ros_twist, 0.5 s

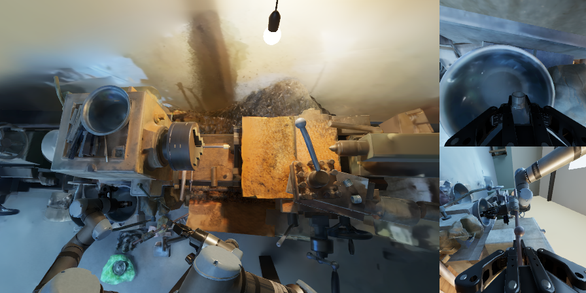R 418 173 123, 48 87 -4, 10 -1 100, 11. L 510 495 -95, 0 -14 -99, 2 -99 14, 29. Camera 506 -167 1050, 24 11 -97, -7 -99 -13

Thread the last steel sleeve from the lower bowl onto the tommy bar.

right_twist: {linear: {x: 0.000, y: 0.000, z: 0.000}, angular: {x: 0.00, y: 0.00, z: 0.00}}
right_gripper: {position: 0.000}
left_twist: {linear: {x: -0.007, y: -0.005, z: 0.027}, angular: {x: 0.02, y: -0.01, z: -0.09}}
left_gripper: {position: 0.000}
